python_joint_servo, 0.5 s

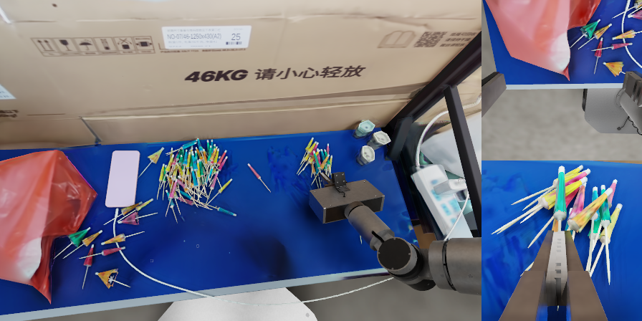R joints 151 -78 -46 67 -6 -46 -46, 522 -237 46, 75 11 -65, 14 -99 0, 0. L joints -127 -59 131 -114 -52 116 -56, 386 447 280, 2 1 -100, 3 -100 0, 78. Camera 281 56 772, 38 -10 -92, -8 -99 8
right.servo_j([2.644, -1.367, -0.811, 1.166, -0.107, -0.795, -0.802])
right.gripper.move(0.000)
left.servo_j([-2.224, -1.023, 2.294, -1.994, -0.900, 2.026, -0.969])
left.gripper.move(0.078)

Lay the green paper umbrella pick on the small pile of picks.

right.servo_j([2.608, -1.365, -0.763, 1.123, -0.122, -0.772, -0.839])
